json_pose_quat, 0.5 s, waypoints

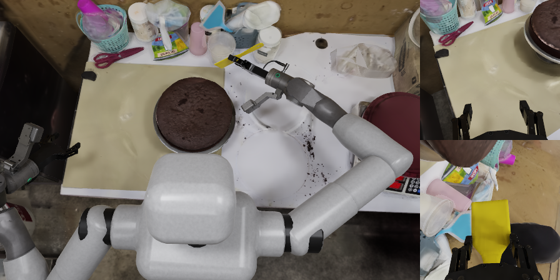R 573 -96 244, 57 78 -25, -24 45 86, 56. L 258 427 253, 73 -34 -59, -39 -92 3, 72. Camera -30 -17 1190, 31 0 -95, 4 -100 1
{"right": {"position": [0.573, -0.096, 0.244], "rotation": [0.322, 0.059, 0.789, 0.520], "gripper": 0.056}, "left": {"position": [0.258, 0.427, 0.253], "rotation": [0.105, 0.875, -0.172, 0.440], "gripper": 0.072}}

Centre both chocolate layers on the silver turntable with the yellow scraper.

{"right": {"position": [0.554, -0.182, 0.177], "rotation": [0.223, 0.358, 0.744, 0.517], "gripper": 0.016}}
